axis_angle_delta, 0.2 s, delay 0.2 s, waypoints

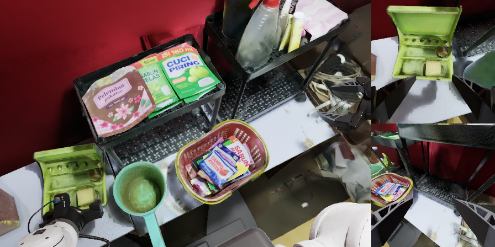R 260 -507 235, 70 42 -58, 52 -86 0, 89. L 323 223 87, 49 -10 -86, -21 -98 0, 90. Camera 102 -2 907, 36 -17 -92, -42 -91 0

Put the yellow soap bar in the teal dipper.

left position: 0.5 -0.2 -1.0; rotation: 0.62 0.75 0.22 0.2; gripper: 7.7
